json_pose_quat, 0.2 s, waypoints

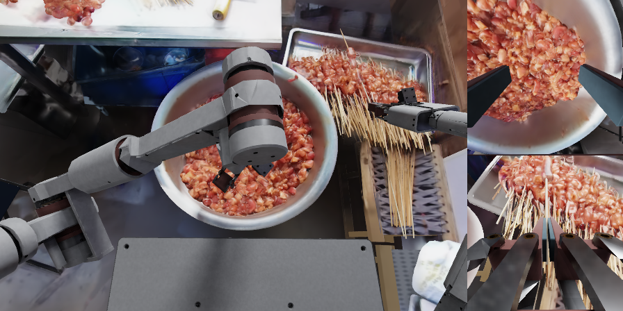R 559 -354 391, 63 10 -77, 16 -99 0, 2. L 366 -2 457, 1 -1 -100, -76 65 -1, 78. Camera 215 9 953, 35 2 -94, 0 -100 -2
{"right": {"position": [0.559, -0.354, 0.391], "rotation": [0.026, -0.939, -0.077, -0.336], "gripper": 0.002}, "left": {"position": [0.366, -0.002, 0.457], "rotation": [0.003, -0.420, 0.907, -0.005], "gripper": 0.078}}

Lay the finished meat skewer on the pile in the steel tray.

{"right": {"position": [0.558, -0.352, 0.357], "rotation": [0.028, -0.940, -0.081, -0.331], "gripper": 0.000}, "left": {"position": [0.368, 0.002, 0.457]}}
